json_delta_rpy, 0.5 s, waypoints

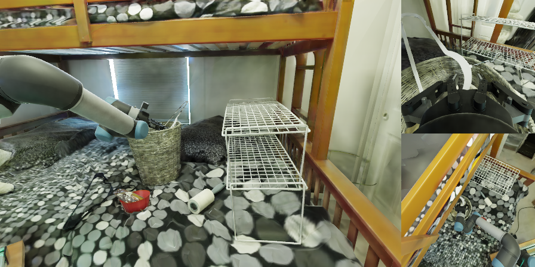R 712 425 245, 80 -35 -49, -35 -93 10, 49. Camera 244 -464 541, 58 76 -31, 79 -61 -2

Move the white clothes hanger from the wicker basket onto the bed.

{"arm": {"position": {"x": 0.8, "y": -1.4, "z": -0.4}, "rotation": {"roll": -0.1, "pitch": 0.1, "yaw": -0.1}, "grip": 0.11}}
